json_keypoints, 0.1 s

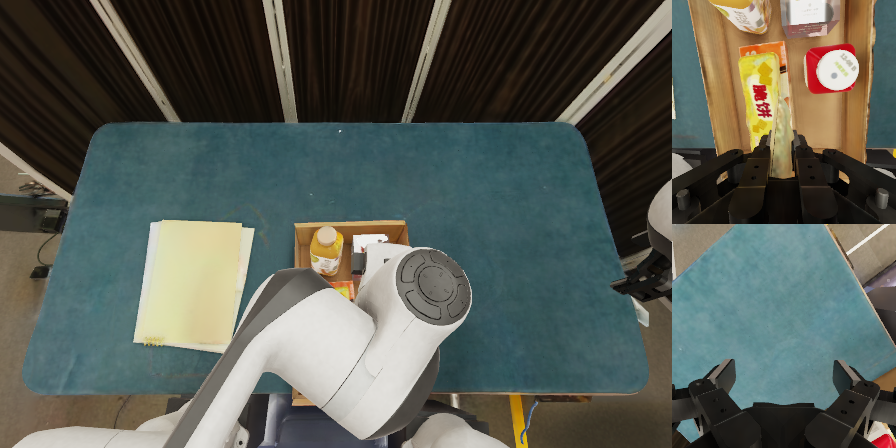R 332 -458 321, 0 0 -100, -85 53 0, 85. L 218 -56 236, -1 10 -100, 3 -99 -10, 12. Camera 154 -7 870, 36 2 -93, 7 -100 1
{"right": {"points": [331.8, -457.8, 441.0, 376.3, -485.9, 321.1, 287.4, -430.4, 320.9]}, "left": {"points": [219.9, -68.0, 355.1, 218.9, -72.1, 234.1, 217.9, -40.3, 237.2]}}

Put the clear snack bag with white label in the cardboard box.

{"right": {"points": [331.6, -457.7, 441.0, 376.3, -485.8, 321.2, 287.2, -430.2, 320.9]}, "left": {"points": [222.0, -17.2, 354.7, 222.5, -20.1, 234.3, 220.3, -0.2, 235.5]}}
